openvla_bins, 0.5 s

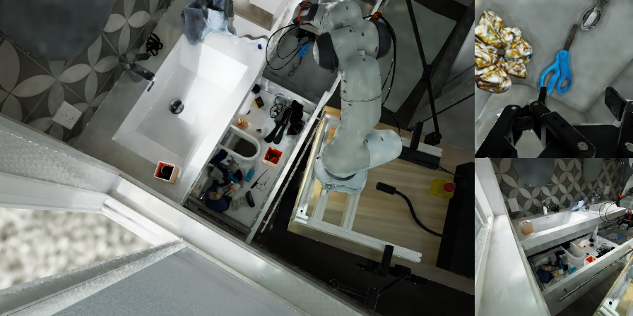R 340 -583 1516, -13 17 98, -99 6 -14, 74. Camera 1194, 0 -21 -98

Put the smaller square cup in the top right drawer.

122 127 44 129 136 87 254
